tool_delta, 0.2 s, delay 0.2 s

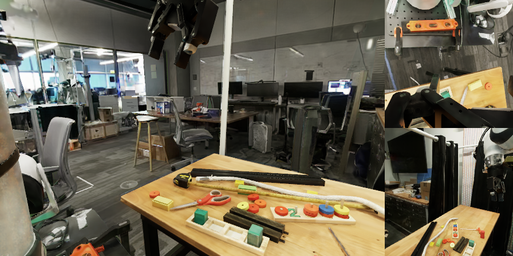R -48 -38 384, -39 92 1, -60 -26 76, 80. Camera 387, 0 20 98, 100 2 0

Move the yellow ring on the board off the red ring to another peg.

R439470502503496513500
